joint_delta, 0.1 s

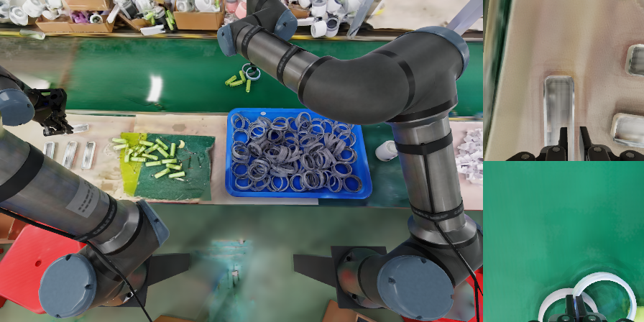R joints -59 -144 -57 -69 90 126, 764 -46 20, 0 0 -100, -99 10 0, 4. L joints -45 -110 -116 -45 89 125, 462 618 33, 0 -2 -100, -98 -17 0, 14. Camera 69 3 747, 36 0 -93, 1 -100 0

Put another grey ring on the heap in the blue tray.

R501564446491500485496 L460538505458499420516
